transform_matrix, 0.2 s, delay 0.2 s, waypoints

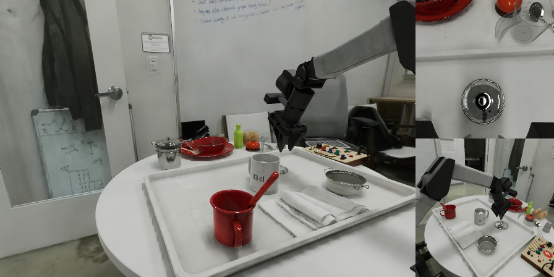R 532 -73 98, 50 -7 -86, -15 -99 -1, 35. Camera 51 482 316, 85 -46 -25, -49 -87 -3
matrix: 0.853 -0.154 0.499 0.532 -0.139 -0.988 -0.068 -0.073 0.503 -0.012 -0.864 0.098; gripper: 0.035

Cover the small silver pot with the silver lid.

matrix: 0.856 -0.134 0.500 0.545 -0.115 -0.991 -0.069 -0.071 0.505 0.002 -0.863 0.089
